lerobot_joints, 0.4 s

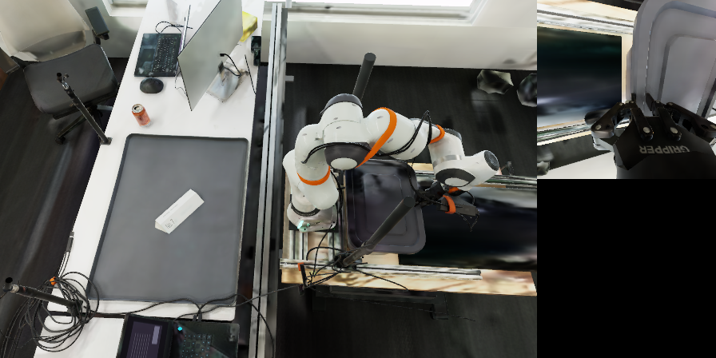R joints 37 4 141 -129 -4 110 -90, 435 -25 233, -26 -3 -96, -96 -1 26, 29. Camera -118 -581 1463, -3 46 -89, 100 6 0
{"j1.pos": 37.1, "j2.pos": 4.5, "j3.pos": 141.0, "j4.pos": -129.1, "j5.pos": -4.1, "j6.pos": 109.6, "j7.pos": -89.8, "grip.pos": 33}

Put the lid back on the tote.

{"j1.pos": 37.1, "j2.pos": 4.1, "j3.pos": 140.8, "j4.pos": -130.7, "j5.pos": -2.3, "j6.pos": 111.9, "j7.pos": -90.1, "grip.pos": 52}
